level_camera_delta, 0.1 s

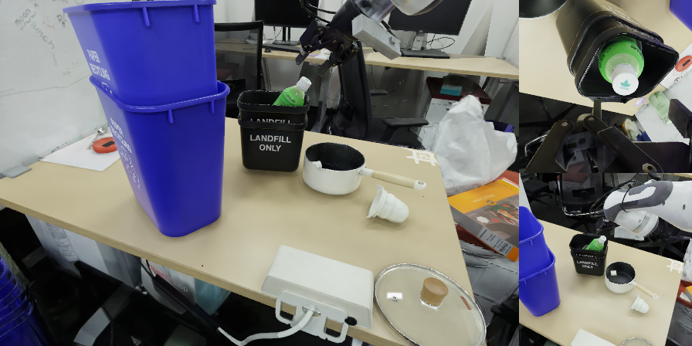R 126 156 737, -54 77 34, -83 -40 -39, 73. Camera 458, 1 54 84, 100 -2 0

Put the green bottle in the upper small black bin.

R525442482497500499516
